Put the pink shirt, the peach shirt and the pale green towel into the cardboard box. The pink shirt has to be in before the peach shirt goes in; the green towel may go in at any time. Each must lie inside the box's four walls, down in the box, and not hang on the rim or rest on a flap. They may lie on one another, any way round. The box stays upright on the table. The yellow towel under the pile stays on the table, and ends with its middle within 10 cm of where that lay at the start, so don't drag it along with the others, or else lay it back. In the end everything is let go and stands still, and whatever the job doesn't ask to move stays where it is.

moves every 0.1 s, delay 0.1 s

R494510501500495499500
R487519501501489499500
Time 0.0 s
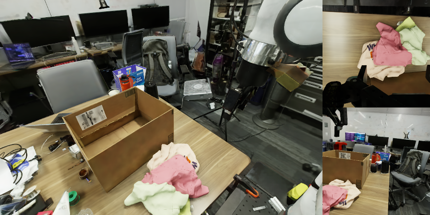C536 R552581345483599499426487434084e631520247

R480531502502482498500
R475539503502478497500
R481532504501482497500
R481533505501481497500
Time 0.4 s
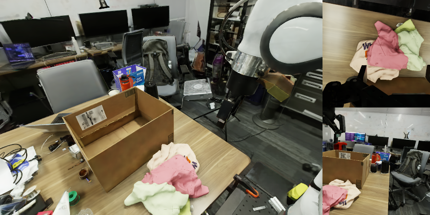C536 R546589345484599498436489424084e631517251

R480533507502479497500
R484527507502483498500
R482531506502481497495
R480534506502479497495
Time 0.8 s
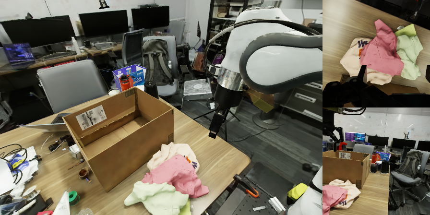C536 R540598345487599497450491414084e628512259

R484528506502482498495
R482531506501481498500
R480534507501479497500
R484528507501483498500
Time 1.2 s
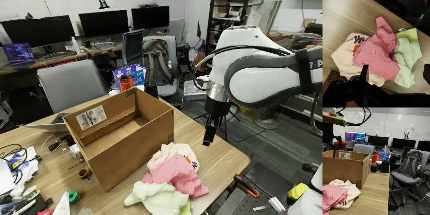C536 R534607346489599497466494406079e624508267

R481532507502481497500
R479535507502479497500
R483528507502483498500
R481532507501481497500
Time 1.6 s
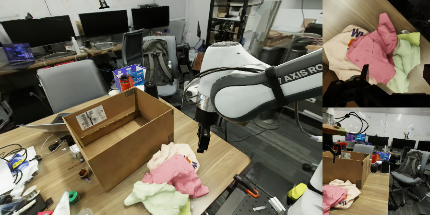C536 R529616346492600497483496402079e617503275

R478534508502479497500
R481527509501482498500
R478530509502481497494
R476532511502480497494
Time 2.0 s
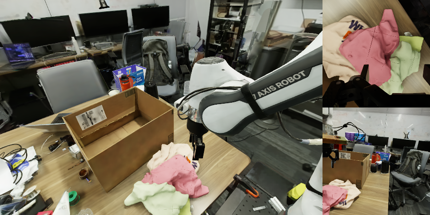C536 R524625346494600497500497400078e608501283

R480527510502483497495
R480528510501483497500
R481526511501484497500
R482523511501484498500
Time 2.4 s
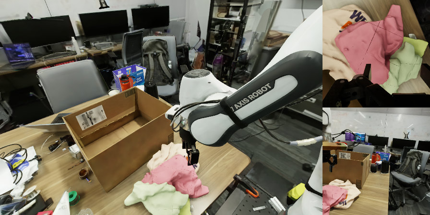C536 R518633346497600498516499401072e598499290

R483520510501486498500
R485517509501488499500
R487514508501490499500
R489512508501492499500
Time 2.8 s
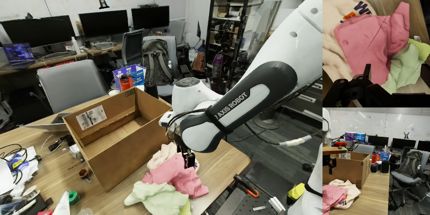C536 R514639347499600498528499404072e590500295

R490510507501493499500
R490508507501493500500
R491508507501493500500
R491508507501493500500
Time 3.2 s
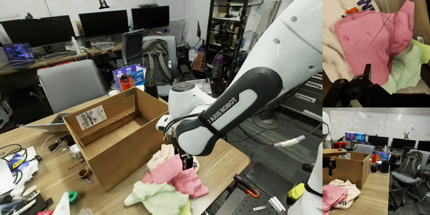C536 R512643348499600499534499406072e585500297

R493505506501495500500
R494503506501496500500
R495501506
R496500506
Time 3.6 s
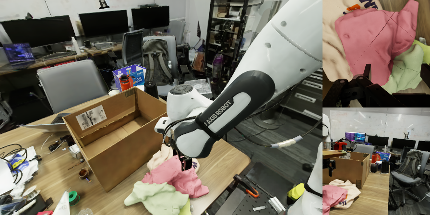C536 R511644348500600499537500407072e583501298

R496499505
R496499505
R497499505
R498500503
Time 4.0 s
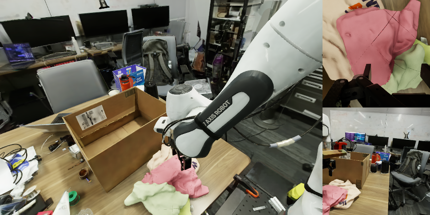C536 R511644349499600500538500407072e583501298

R500501502
hold
hold
hold
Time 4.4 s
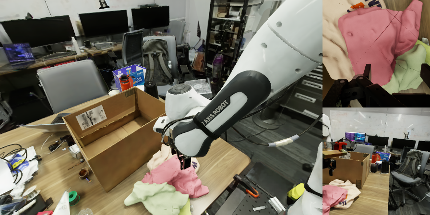C536 R510644349500600500539500408072e582501299

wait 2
R501511500
R501524501
R502538501
R503549500
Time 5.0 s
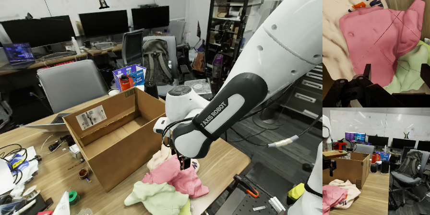C536 R510647350499600501539501408072e579502300

R503541498
R503540498
R501538498
R499536498
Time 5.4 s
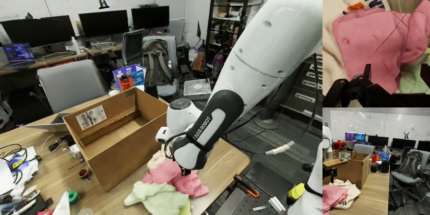C536 R512659350500600501540501408072e569505305

R498535498
R497529499
R497523500
R498514501
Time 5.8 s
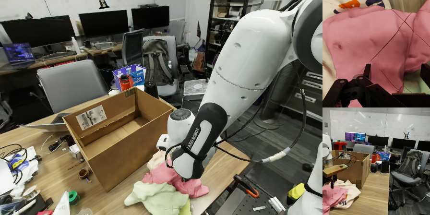C536 R512668350500600501540501408072e562509309

R498507500
R498502500498502501460
R498500499498502501460
R498500499498502501460
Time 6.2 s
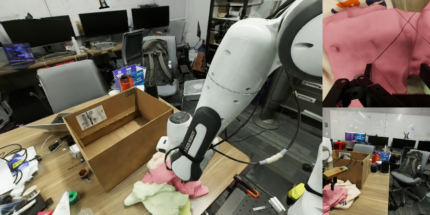C536 R511671350500600501540501408066e559511311

R499500498498502501460
R501501497498501500460
R501501497499501500460
R502501497499501499464
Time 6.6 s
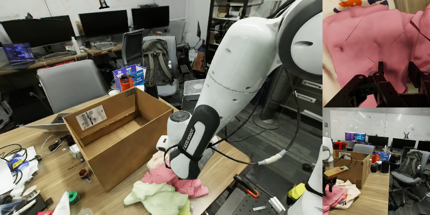C536 R511671351499600501539501408035e559511311

R502502496499501499467
R502502496499501499467
R502502496499501499467
R502502497
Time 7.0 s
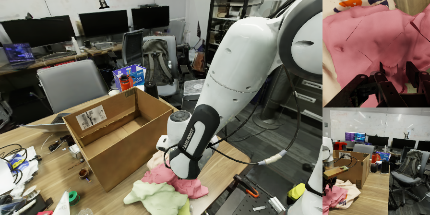C536 R511671351499600500539501408033e559511311

R502502497
R502502497
R502502497
R502494497
R502485497
R502471498
R502457499
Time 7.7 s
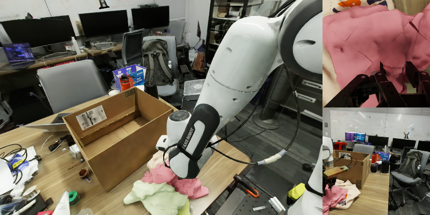C536 R511670350500600499538499408032e561510311

R500439501
R500424502502500501470
R500413502503500502474
R501408502503500503479
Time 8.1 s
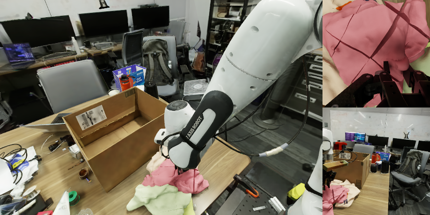C536 R511658349502600497539496408020e569506306

R502429502503500503483
R502430502503501503483
R503430502504501502483
R502429503504501502490
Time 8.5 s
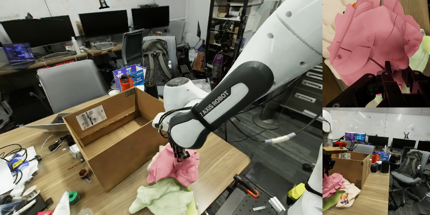C536 R511638349501600496539496408017e585500297

R501426504504501502490
R500444504504501502490
R500463504504501502490
R500480504504501501490
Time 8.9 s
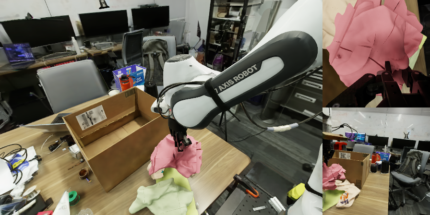C536 R511622349501600497539497408017e596499291

R500489504503501501490
R500492505503501500490
R500492505503501501490
R499492504503501501490
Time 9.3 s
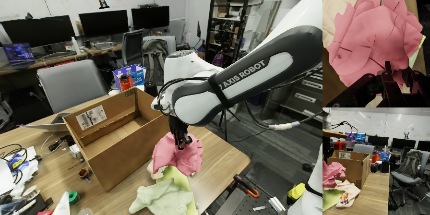C536 R511620349501600498539497408017e598499290

R499492503
R499494502
R500497502
hold
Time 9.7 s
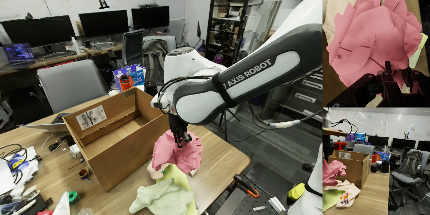C536 R511618350500600500538500408017e599499289

hold
R500502499
R500502499
R500502499
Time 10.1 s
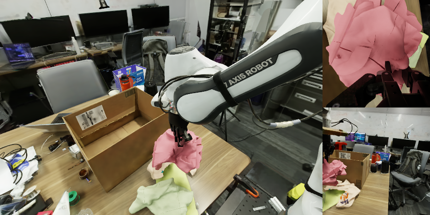C536 R511617350499600500538500407017e600499289

R500502499
R501502500
R501502500
R500502500
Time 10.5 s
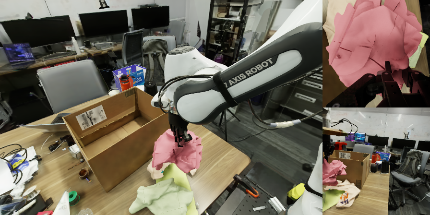C536 R511618350500600500538500407017e600499289

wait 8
R499479501
R499459501
R498436502
R498420503500501501490
R493414508500505502490
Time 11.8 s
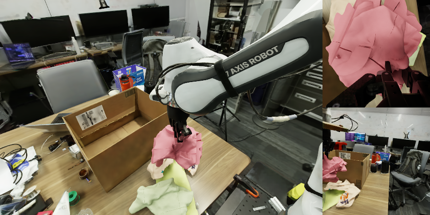C536 R510609351500600500538499407017e602500288

R488416514500509502490
R478427525500515503490
R468438534499520504490
R464457539499521504490
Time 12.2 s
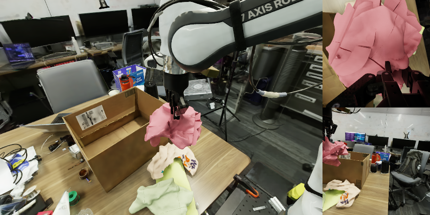C536 R507585356497600502530503405017e605500286

R462473540498521503490
R463485538497520502490
R463493538497520502490
R463495539497520503490
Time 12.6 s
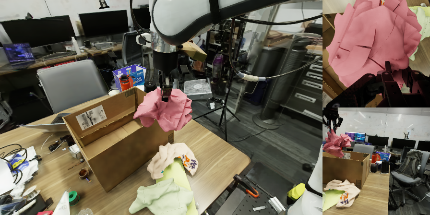C536 R498576367493600504510505401017e597499290

R464496537497519503490
R463497538498520504490
R461497540498520505490
R462497539499519505490
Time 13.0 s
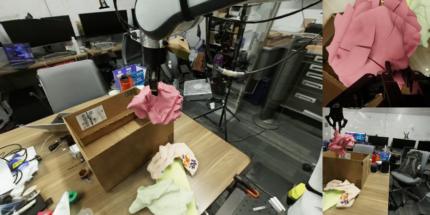C536 R489575377491600505491504400017e587500297

R461498540499519505490
R461498541499520505490
R462498540499519506490
R461498541499519506490
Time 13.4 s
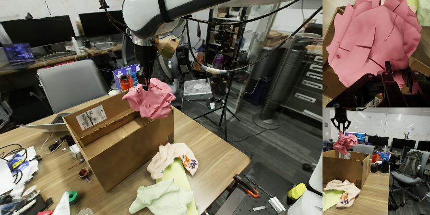C536 R481575388489599507473504404017e578502303

R460498542499520506490
R462497540499519505490
R461498541499519506490
R460498542499520506490
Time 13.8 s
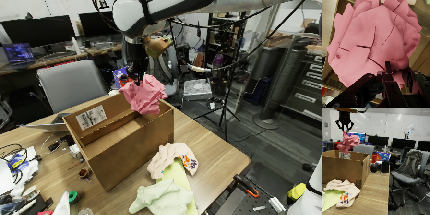C536 R472575398486599510456503410017e569506309

R461498541499519505490
R461503542499519505490
R461509541499519504490
R463513540498519504490
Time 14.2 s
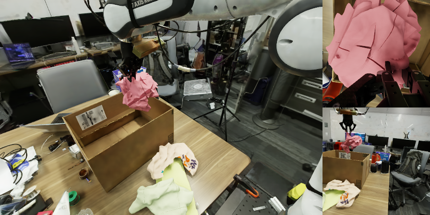C536 R463576409484598514440502420017e560513316

R468523534497516502490
R472531529496513501490
R476538525496511500490
R481529519497508500490
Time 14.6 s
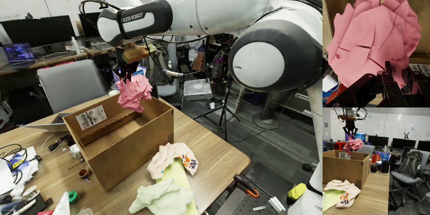C536 R455583418485598515429500430017e551521323

R487531513496506500490
R491533507496504499490
R494538504495502499490
R495531503496502499490
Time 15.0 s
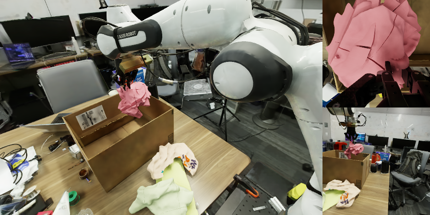C536 R453595421488598513425500434017e546528327

R494534503496502500490
R494536504497501500490
R493541504496501500490
R493534504497501500490
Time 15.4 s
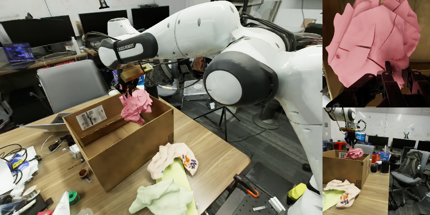C536 R453606421492599510425501434017e544532329

R493537504497501500490
R492538504497501500490
R492542503496501500490
R492534503497501501490
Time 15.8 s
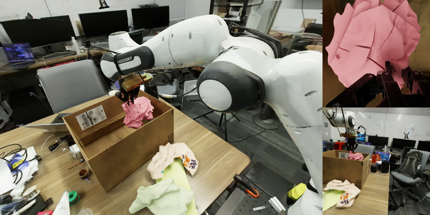C536 R453618421496600508425502434017e541537331

R492536504496501501490
R492538504496501501490
R492542504496501501490
R492534504497501501490
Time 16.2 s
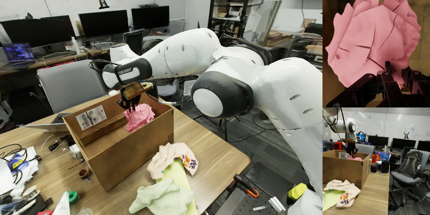C536 R454630420499600505425502434017e539543333

R491537504497501501490
R491538504497501501490
R491543504497502501490
R491533504497502502490
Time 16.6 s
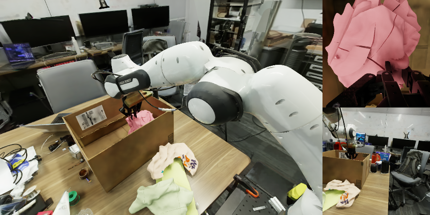C536 R454642420501600502425503434017e537550336

R491533505498502503490
R491531505498502503490
R491530504499502503490
R491528504499502503490
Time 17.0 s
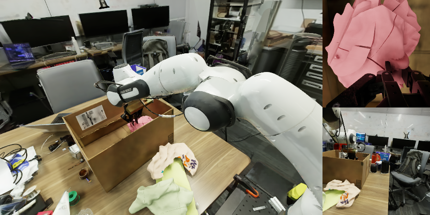C536 R454653421503600501425503434017e535556338

R492520503499501503490
R492517503499501503490
R493513503499502503490
R493512504499502503490
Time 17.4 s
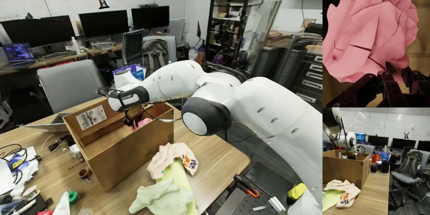C536 R453659421503600501425503434016e534560338

R493512504499502503490
R493512503499502503490
R493513503499502504490
R494513503499502504490
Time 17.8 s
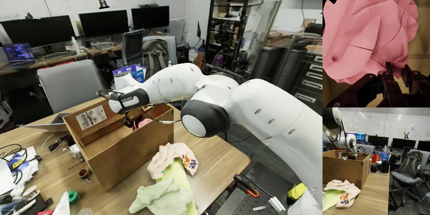C536 R453662421503600501425503434015e534562339

R494513503499502503490
R495511503499502503540
R495509503499502503540
R494507503499502503540
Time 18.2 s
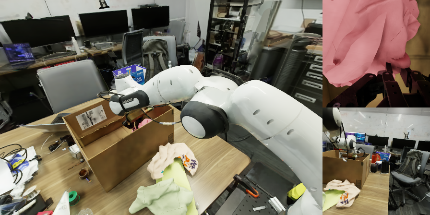C536 R453664421503600501425503434020e534563339

R494505503499502503540
R494504502499501503534
R495503502499501503525
R496502501499501502517
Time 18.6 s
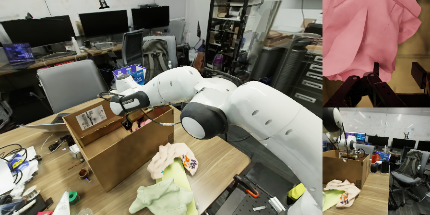C536 R452665421501600501424501435053e534565339

R498500501499500501508
hold
hold
R501499498
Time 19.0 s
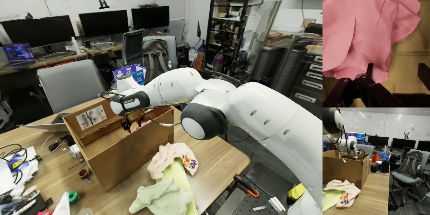C536 R451666422499600500424500435066e534566340

R501499498
R502499498
R502499498
R502499498
R502499499
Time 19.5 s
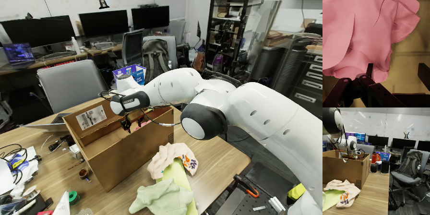C536 R451666422499600500424499435066e534566340

hold
hold
hold
hold
hold
